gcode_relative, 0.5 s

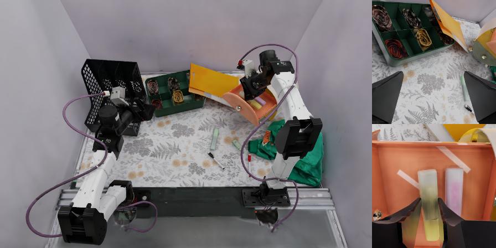R 409 -243 211, 38 33 -86, 63 -78 -2, 24. L 320 211 258, 90 -39 -18, -26 -83 49, 90. Camera -185 24 955, 52 2 -86, 0 -100 -2

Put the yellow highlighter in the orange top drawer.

T1 G91 G1 X0.5 Y0.1 Z-0.7 A0.0 B0.0 C0.0 S0.0
T2 G91 G1 X0.0 Y0.0 Z0.0 A0.0 B0.0 C0.0 S90.0
